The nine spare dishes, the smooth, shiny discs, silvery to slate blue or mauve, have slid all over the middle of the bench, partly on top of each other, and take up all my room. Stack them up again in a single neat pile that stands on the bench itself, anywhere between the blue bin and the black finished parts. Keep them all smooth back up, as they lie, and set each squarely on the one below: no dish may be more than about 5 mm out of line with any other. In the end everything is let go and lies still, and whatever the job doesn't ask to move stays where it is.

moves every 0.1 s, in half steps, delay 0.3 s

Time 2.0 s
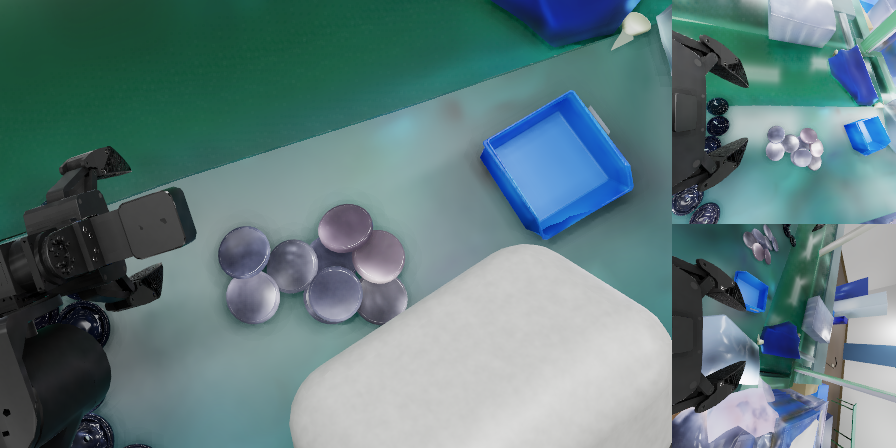C580 R611720318449560562577499564092e610700204 L456737289523592531527524407093e425698190

L495528470490518521500e477480512
L491522475493512519500e482484509
L493516481494510513500e487488506
L496510486495506508500e492492503
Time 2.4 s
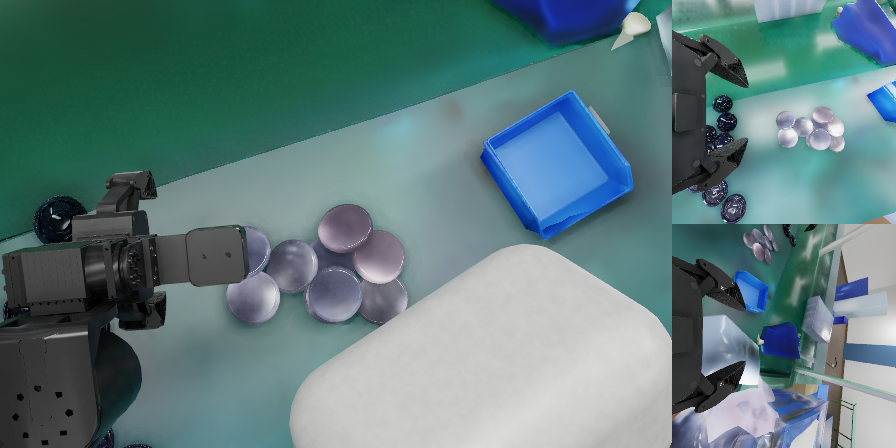C580 R611720318449560562577499564092e610700204 L457744283509597521507520402093e419694194

L498504497e497496502
hold
hold
hold
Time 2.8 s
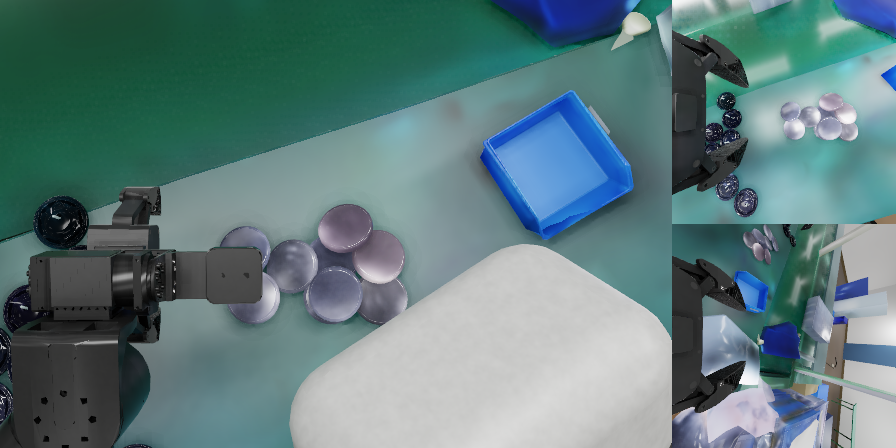C580 R611720318449560562577499564092e610700204 L456747280502598517500517402093e417692195

hold
L503502501500502500500e498498501
L515510505497508499500e499500513
L533522510493518497500e500502526
L550532515491528494500e500502540
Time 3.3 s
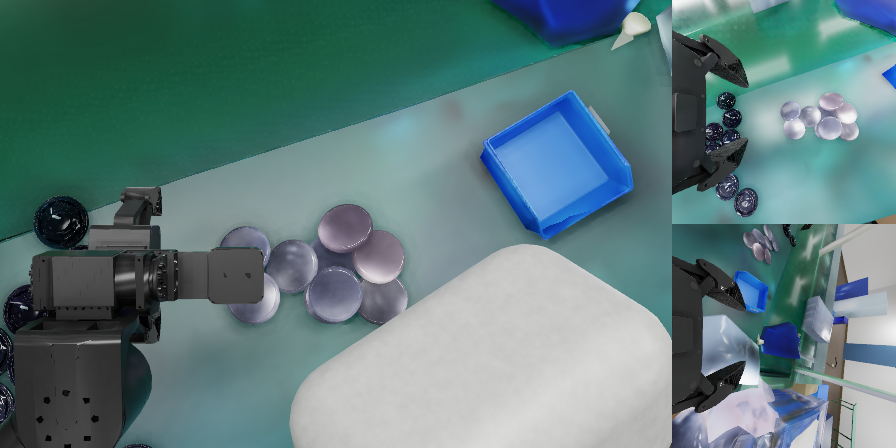C580 R611720318449560562577499564092e610700204 L456747280502598517499517401093e417692196

L564536518490534492500e500500552
L573540517488540493500e500496567
L580542513487546491500e499490577
L575540506486548493500e500482581
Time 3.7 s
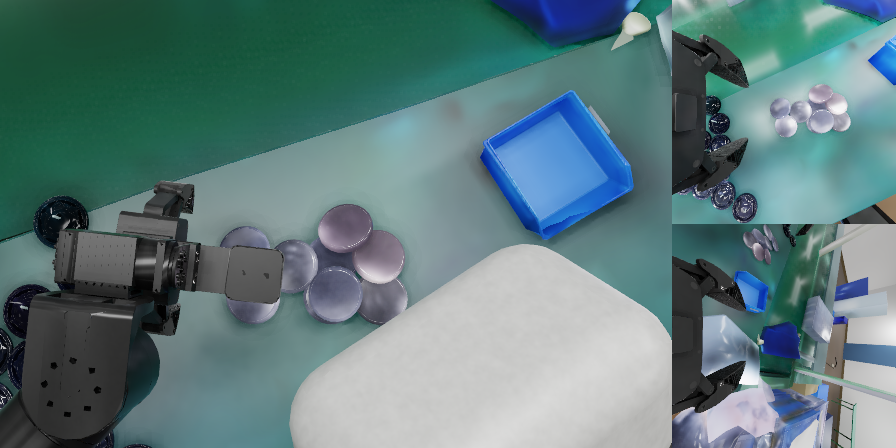C580 R611720318449560562577499564092e610700204 L464752281507599511485512402093e417692202

L566538503486548493500e500474588
L554534499486548493500e499464591
L534528494482544495500e499454591
L515520497482538495500e500444588
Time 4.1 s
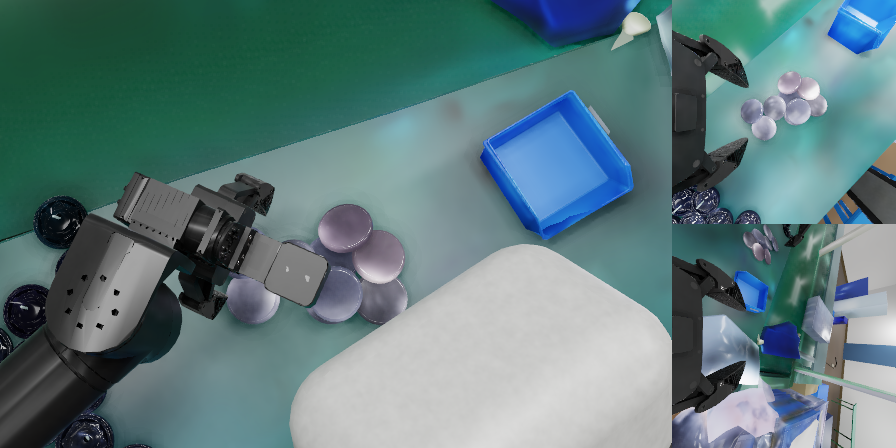C580 R611720318449560562577499564092e610700204 L480760283516599497455505411093e417689217

L497512502483532496500e501436583
L477502508484526498500e502432573
L465492513487520499500e502428565
L455486522490512499500e502426556
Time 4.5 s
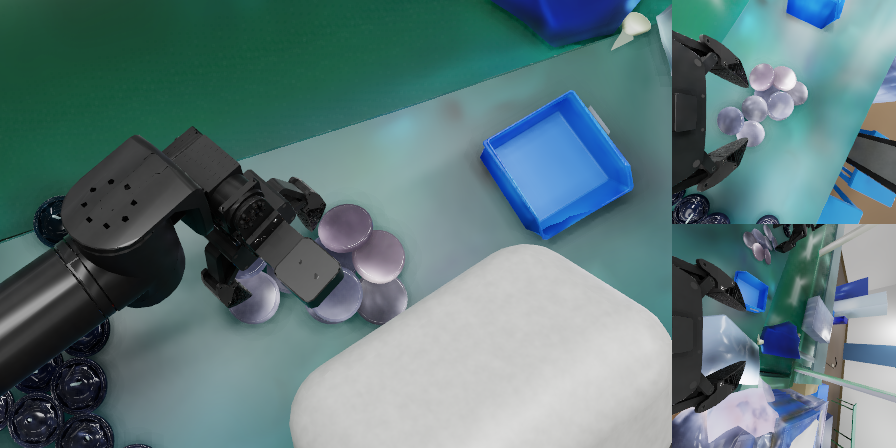C580 R611720318449560562577499564092e610700204 L487765281519596480430499428093e416680234

L451480527494508502500e503430546
L453476530497504502500e504438536
L461476528496502500500e503448527
L467480523e503462519
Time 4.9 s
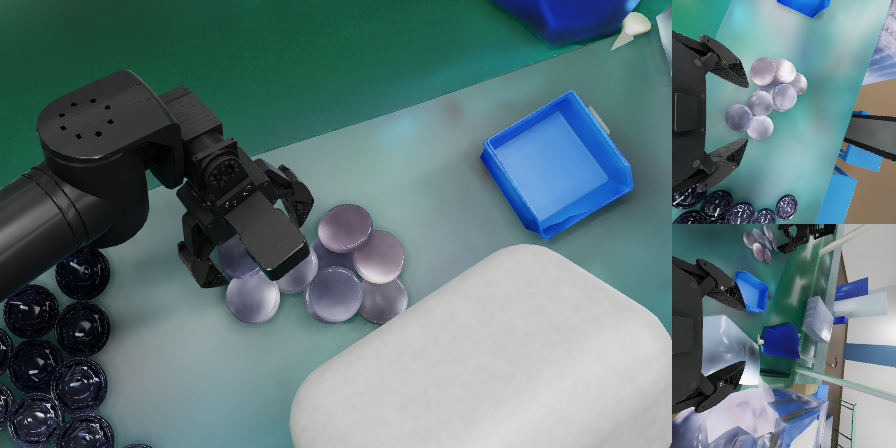C580 R611720318449560562577499564092e610700204 L481763283519593468422495438093e417666246

L479488516e501476509
L493494507e499488503
hold
hold
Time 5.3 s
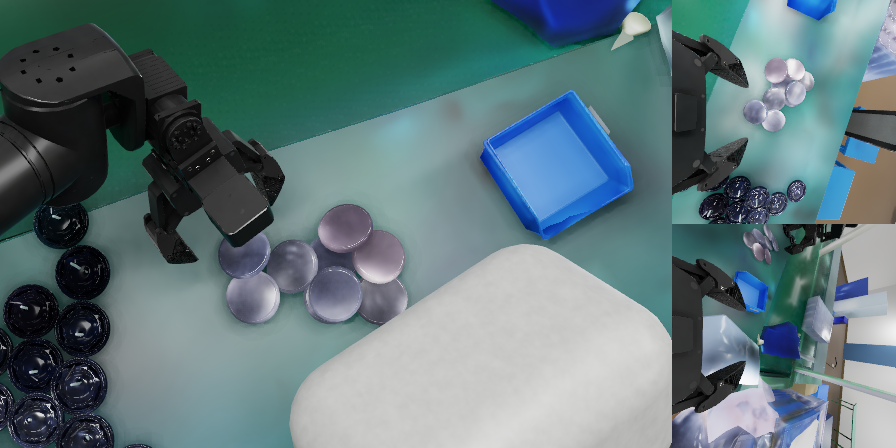C580 R611720318449560562577499564092e610700204 L474759288518592466421493439093e417657251

hold
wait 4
L502512496503498501483
L505524492503498501483
L505528485501500502485
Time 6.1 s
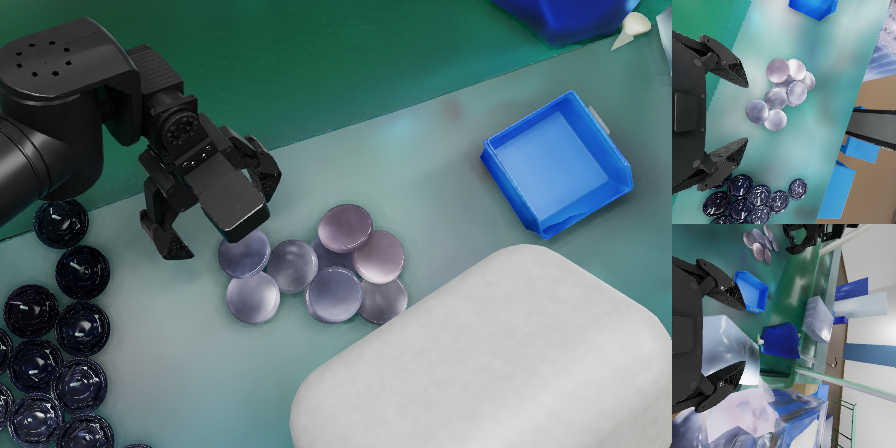C580 R611720318449560562577499564092e610700204 L474758288518592466421493439093e418656251

L506530487501502502493
L509528487501502502500
L509528487501500502500
L507522488
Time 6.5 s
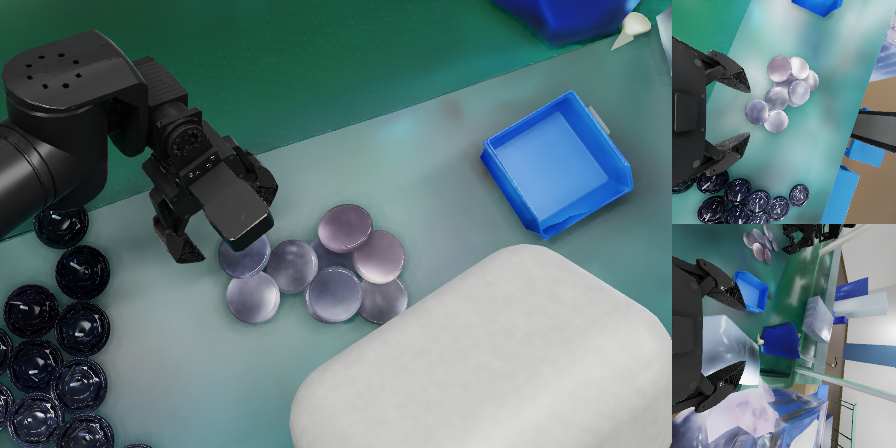C580 R611720318449560562577499564092e610700204 L474762288517593468422493438076e418657251

L507520488
L505520490
L503518491
L503514493
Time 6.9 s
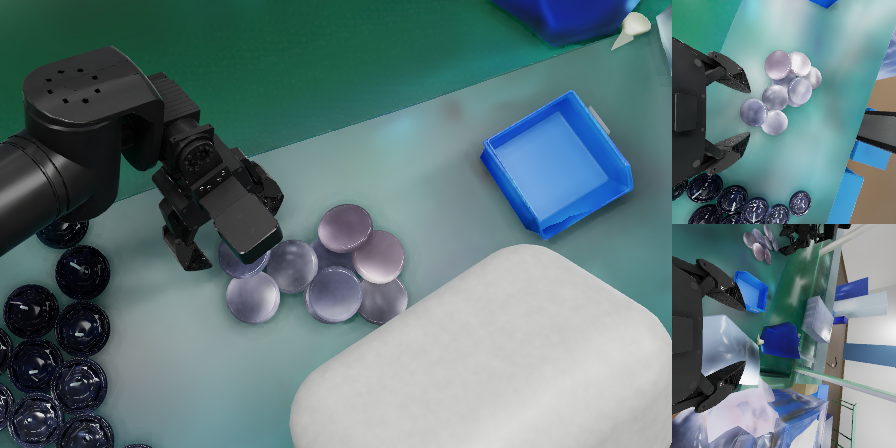C580 R611720318449560562577499564092e610700204 L475767286517594469422494438075e419659251

L501512494
L500508496501500502473
L500506496501500502473
L502502496500500500478
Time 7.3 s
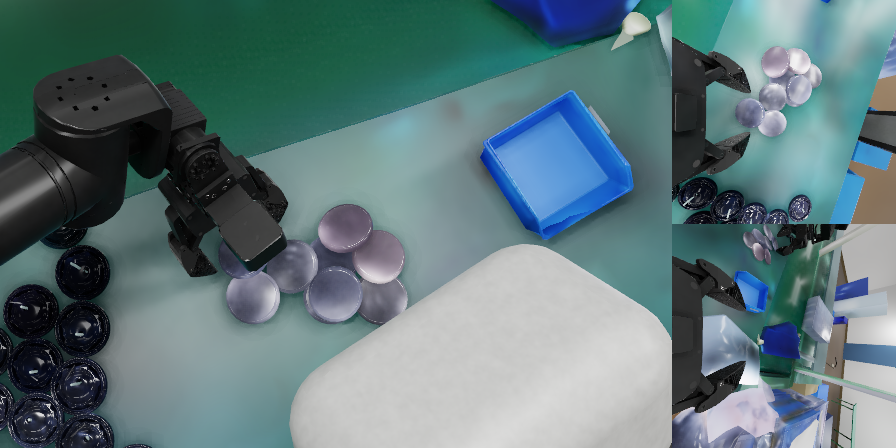C580 R611720318449560562577499564092e610700204 L476770285517594469422494438075e419661251

L501500497500500500490
L499488498500500500490
L498478501500500500490
L497470507
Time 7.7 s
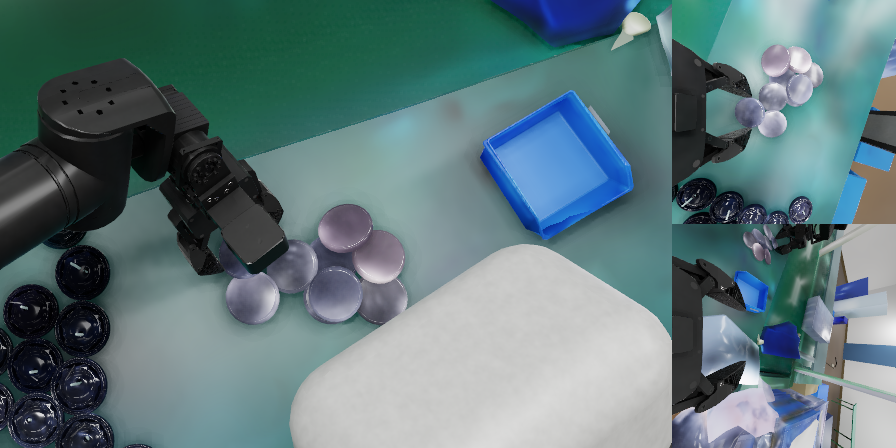C580 R611720318449560562577499564092e610700204 L476770285516594470422493438059e419661251

L498468508
L500470507
L500482504
L499492503
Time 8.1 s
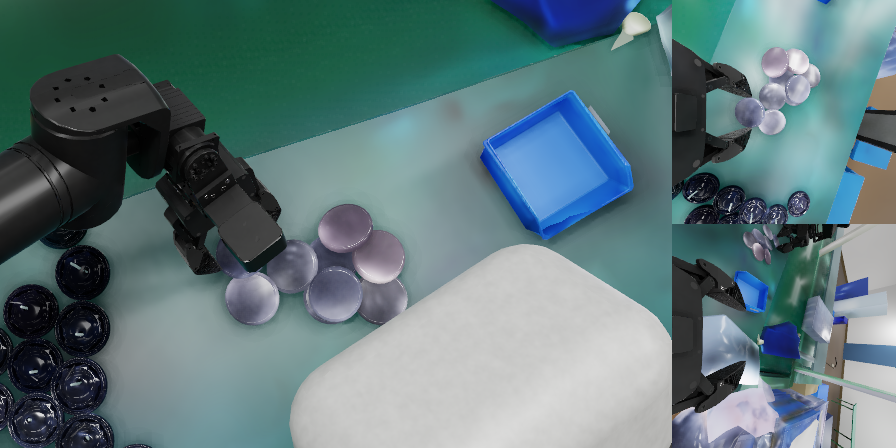C580 R611720318449560562577499564092e610700204 L476767285516594469422493438059e418659251

hold
hold
hold
hold
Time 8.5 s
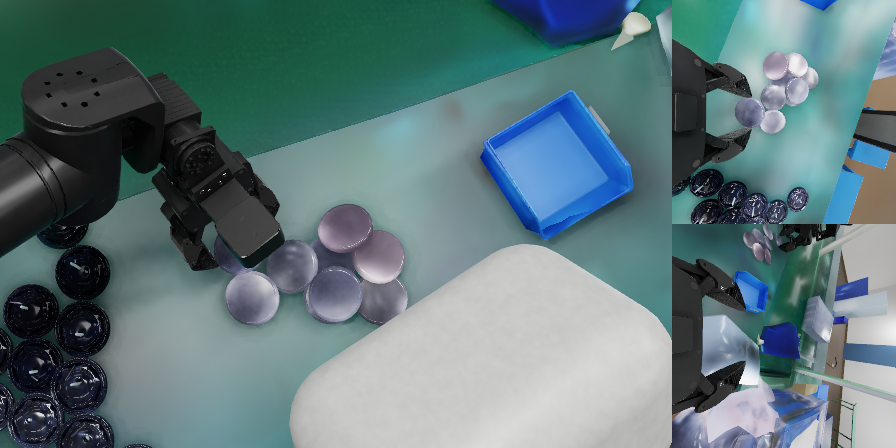C580 R611720318449560562577499564092e610700204 L475764286516594470422493438059e417657250

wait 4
L497502499502504499490e500500500
L487504499507514500490e496494498
L473508498514524503490e490488492
L462510489519536504490e481482486
L458510479521544503490e478476481
L454508470521550503490e476474477
L452506462517552504490e475474476
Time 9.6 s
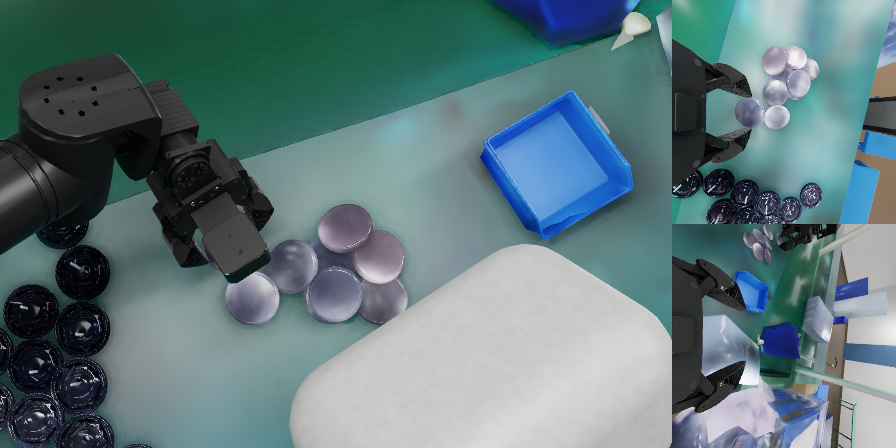C580 R611720318449560562577499564092e610700204 L472764286512596475414497449059e416656249

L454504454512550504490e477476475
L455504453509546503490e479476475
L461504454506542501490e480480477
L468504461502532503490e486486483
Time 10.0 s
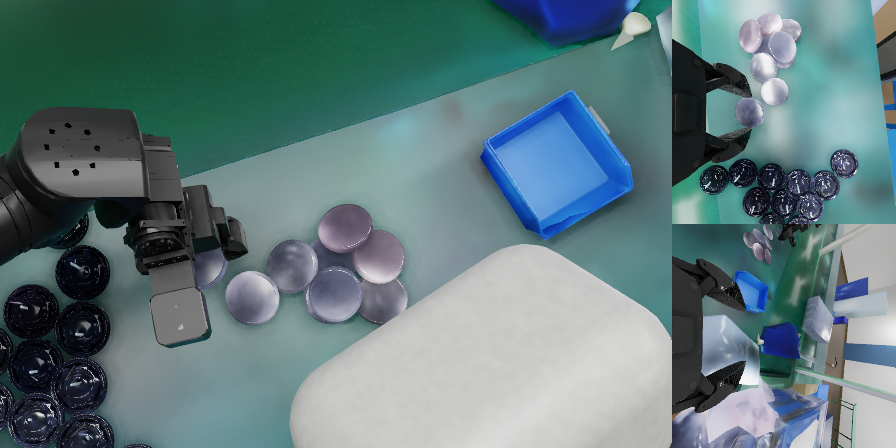C580 R611720318449560562577499564092e610700204 L463766280502599487401500483059e411651245

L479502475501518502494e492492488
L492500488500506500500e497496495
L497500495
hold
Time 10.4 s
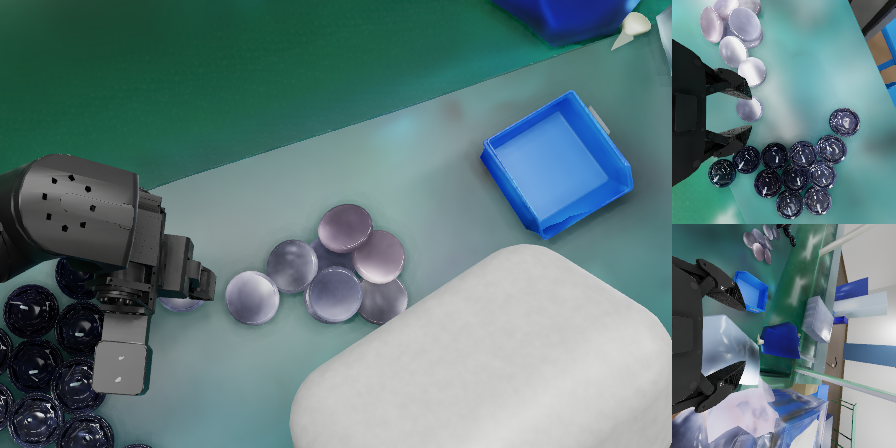C580 R611720318449560562577499564092e610700204 L456766273498600492400499509049e408648241

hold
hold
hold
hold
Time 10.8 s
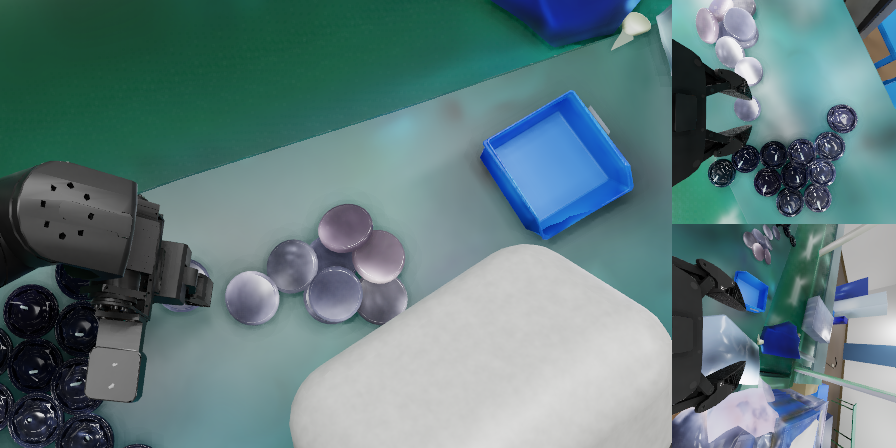C580 R611720318449560562577499564092e610700204 L455766272498600492401499511049e407647241

hold
L500502500500500500527
L500502500500500500527
L500500500500500500521
L500500500500500500508
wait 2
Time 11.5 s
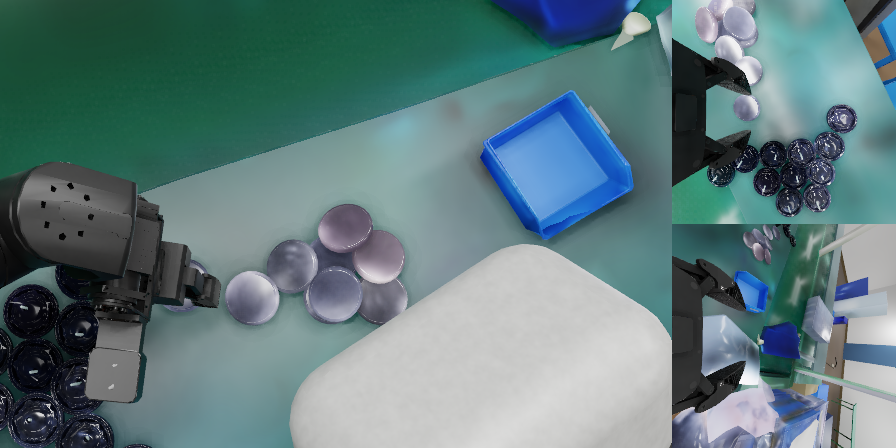C580 R611720318449560562577499564092e610700204 L455766272498600492401499511070e407647241

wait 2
L504504507493490500500
L508508512487480499500
L506512520487478499500
L507512522487478499500
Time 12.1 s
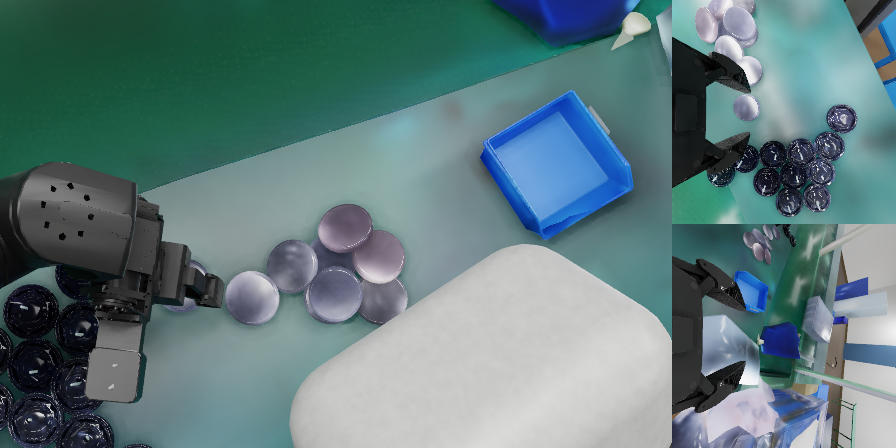C580 R611720318449560562577499564092e610700204 L455766272498600490400499509075e408647241

L507510522486476500500
L507510522487476501500
L503516512494486502500
L502520503
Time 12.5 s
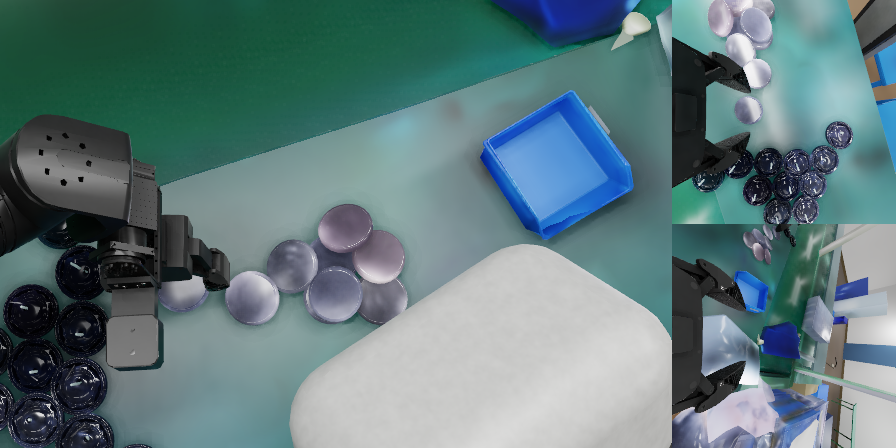C580 R611720318449560562577499564092e610700204 L457768274502598480400501493075e412649246

L502516496
L502512499
L500512500
L500508500500500500473
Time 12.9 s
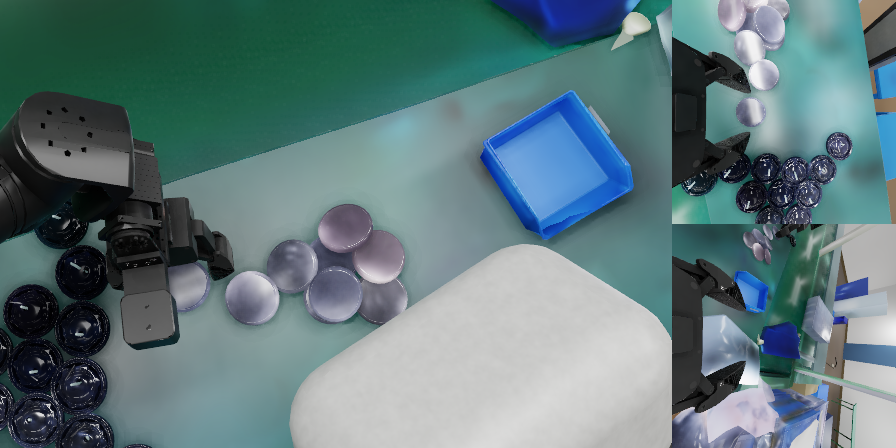C580 R611720318449560562577499564092e610700204 L458771276503597476401500485075e414652249

L499504498500500500473
L500500500500500500479
L500500500500500500491
L499490503500500500491
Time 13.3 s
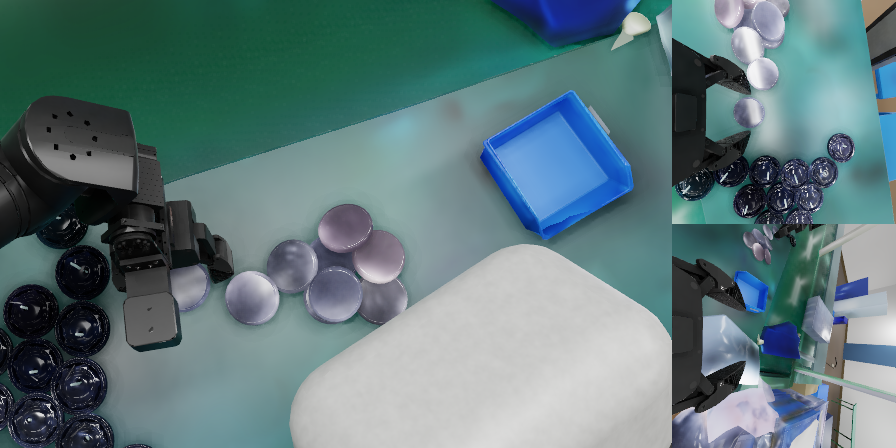C580 R611720318449560562577499564092e610700204 L458773276503597476401500485064e415653249

L499478503500500500491
L499468506
L502466506
L502470506
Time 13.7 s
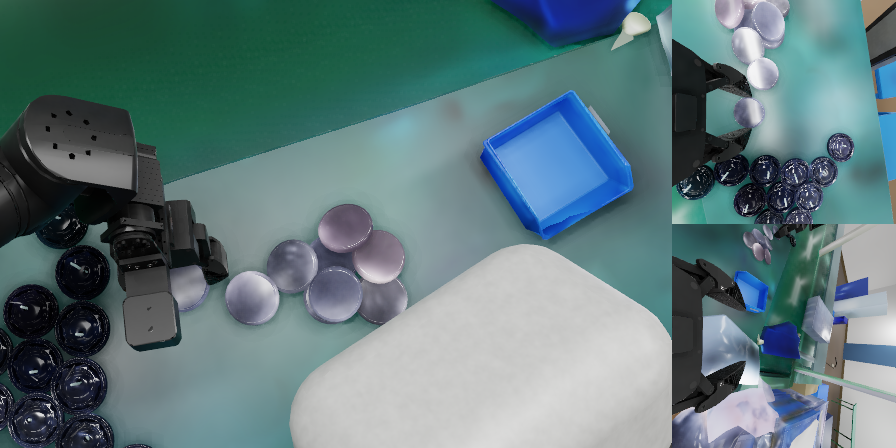C580 R611720318449560562577499564092e610700204 L458772276503597476401499485058e415652249

L502482506
L500492504
L501496502
L501496502
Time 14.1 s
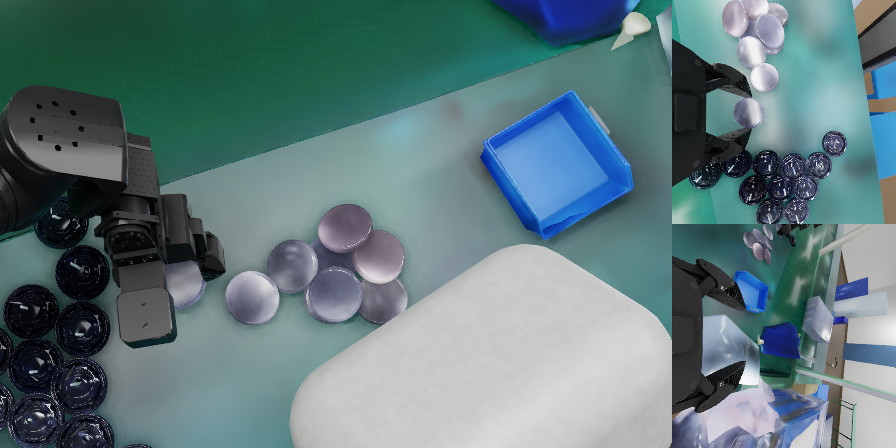C580 R611720318449560562577499564092e610700204 L458767276503597476401499485058e413649248

L502498503
hold
hold
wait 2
L497502495500510500490e501500502
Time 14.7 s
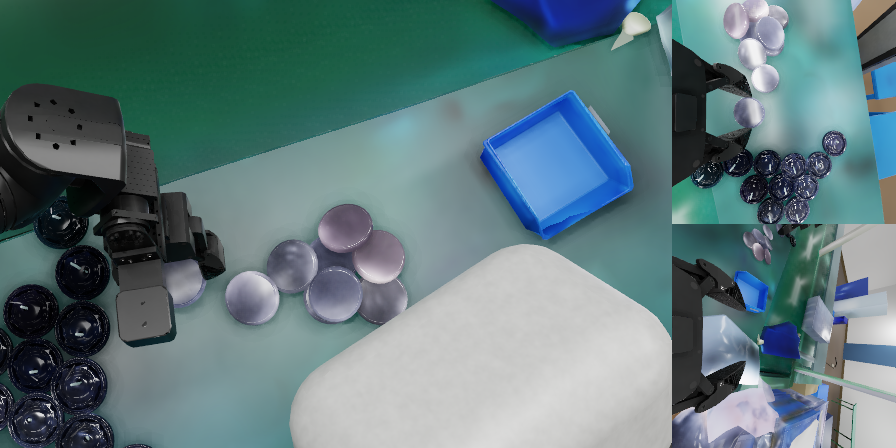C580 R611720318449560562577499564092e610700204 L458766276503597476401500485058e413649248

L490510480503530501490e502498503
L482514469503544501490e502498503
L486510466500538500490e502498503
L494504483500518500490e501498502
L500502493
L500502496
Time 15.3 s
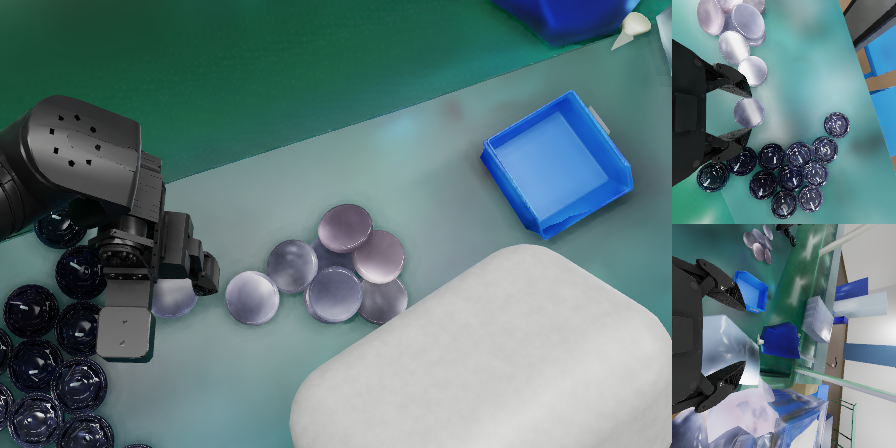C580 R611720318449560562577499564092e610700204 L455768273498597478400499506058e414649249

hold
hold
hold
hold
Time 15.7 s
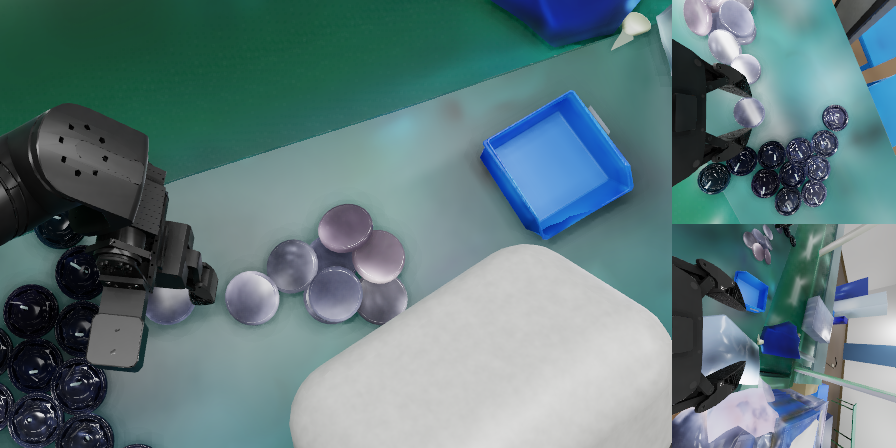C580 R611720318449560562577499564092e610700204 L455768272497598478401499511058e414649249

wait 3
L501508497503500498490
L500514496506500498490
L502514492506498498490
L503512493
L502512496
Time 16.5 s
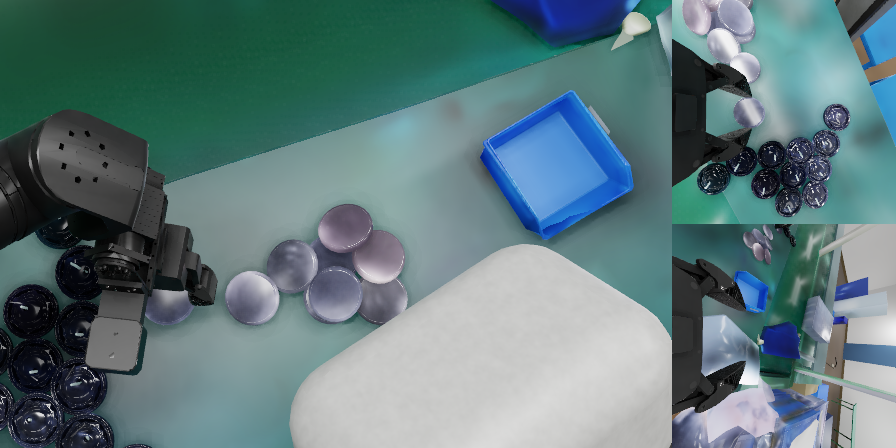C580 R611720318449560562577499564092e610700204 L455769272497598480401499511058e413649248

L502508499500500500518
L501504502500500500518
L499490503500500500515
L498478501500500500506
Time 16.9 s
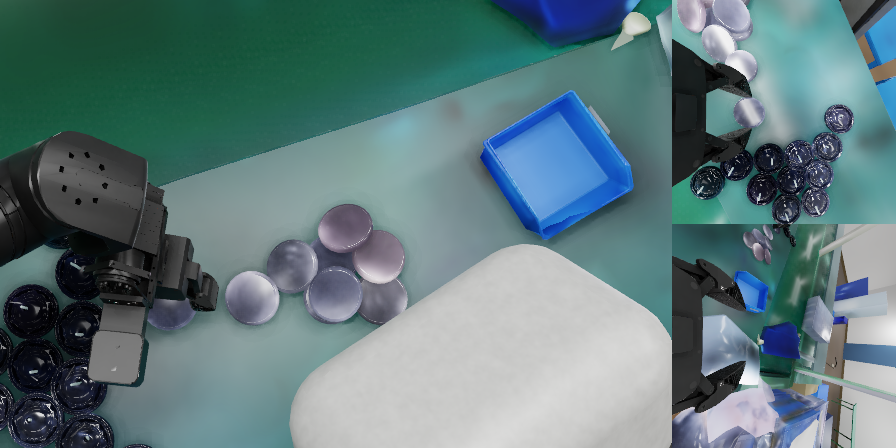C580 R611720318449560562577499564092e610700204 L455771270498598482401500511059e412650246

L499470503
L499468503
L500478504
L500490504
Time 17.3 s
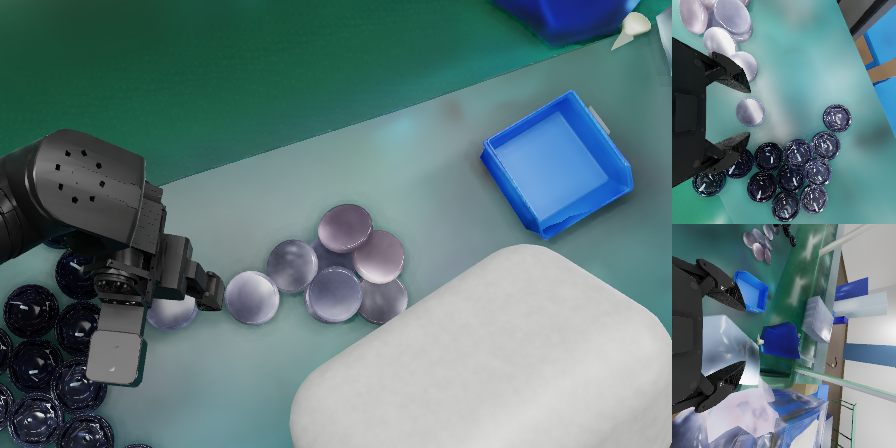C580 R611720318449560562577499564092e610700204 L455769270498598482401500511075e411649246

hold
hold
hold
L515500505502510499500e506500510
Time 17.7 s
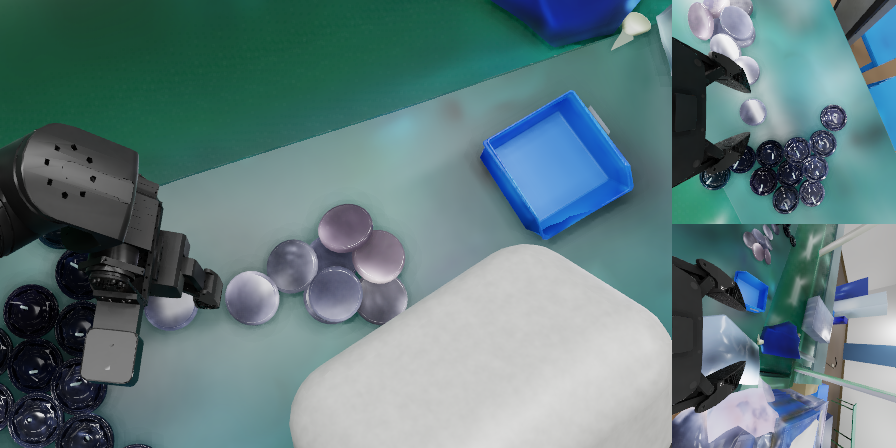C580 R611720318449560562577499564092e610700204 L455766271498598482401500511075e411647246

L550502511507532493500e524500530
L592504514510556486500e541500549
L611502507511568484500e552500559
L604500499509564485500e552498552
L573498491503544491500e537500536
L531498497501518497500e518500517
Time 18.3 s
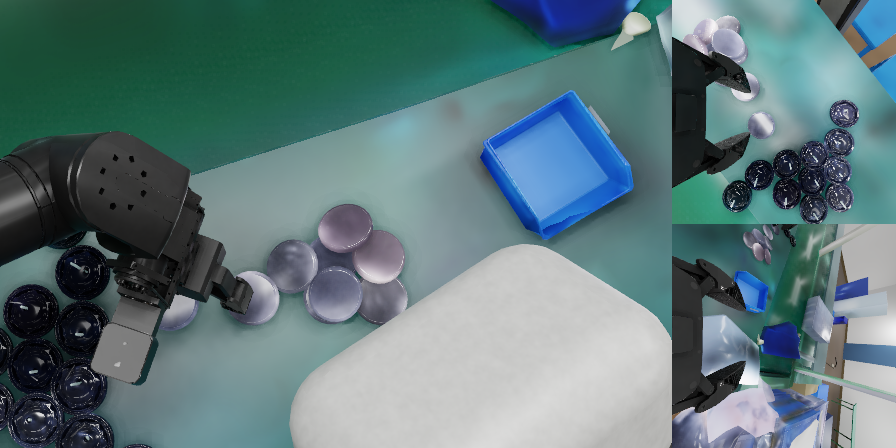C580 R611720318449560562577499564092e610700204 L466767273500599488407504537075e416647251

L509500499
hold
hold
hold
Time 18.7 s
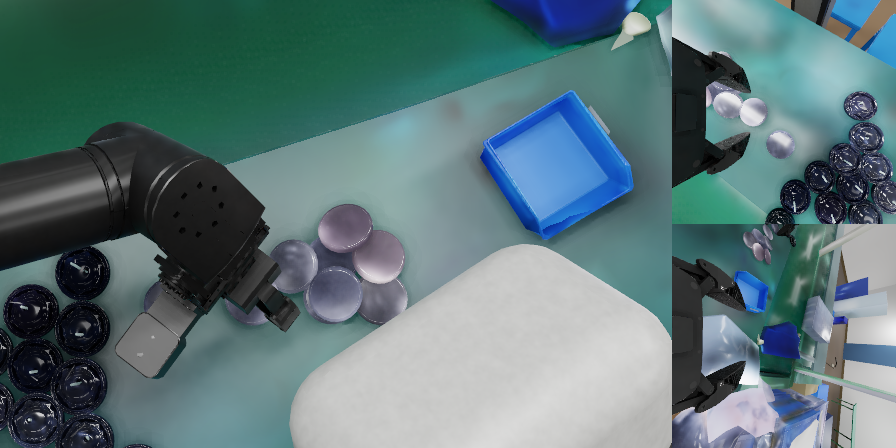C580 R611720318449560562577499564092e610700204 L478766273503600491420508559075e422647258

L501512497
L502522496
L501524497
L501522497
L499514498
L499512498
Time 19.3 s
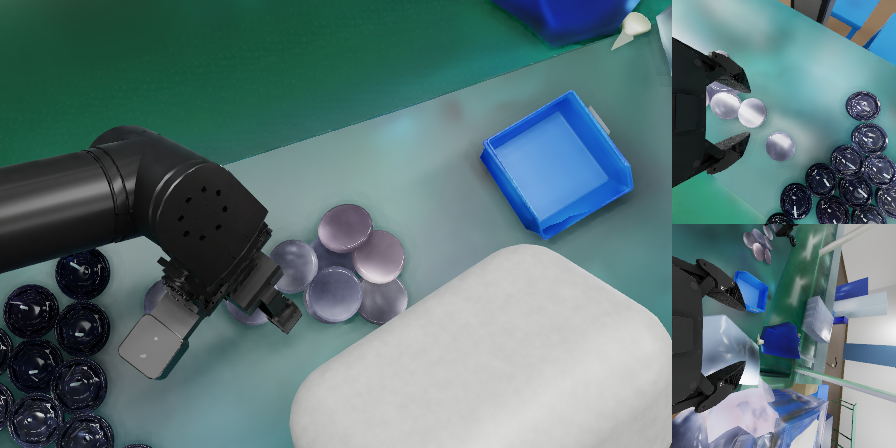C580 R611720318449560562577499564092e610700204 L478769272503600490420508560075e423648258

L498512501
L497508499500500500473
L497504499500500500473
L498502501500500500479
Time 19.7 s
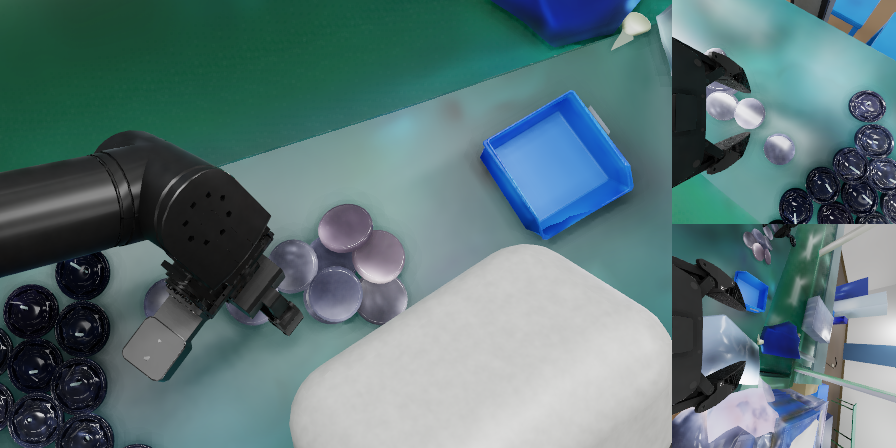C580 R611720318449560562577499564092e610700204 L479771272503600490420508560075e423650258

L498502501500500500491
L498490501500498500491
L498478501500498500491
L498470504
